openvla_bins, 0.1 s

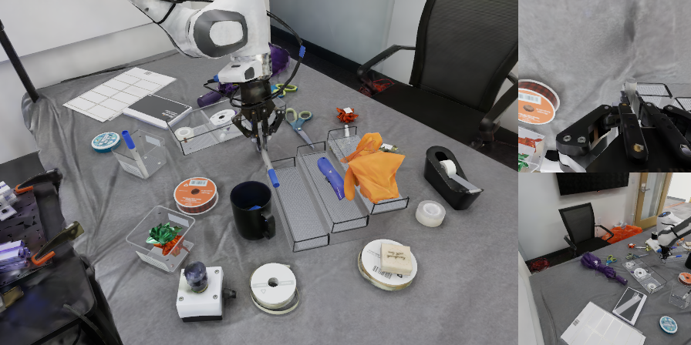R 7 -66 870, 12 90 41, 98 -18 12, 13. Camera 601, -6 -75 -66

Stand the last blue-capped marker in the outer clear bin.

121 123 136 128 127 128 0
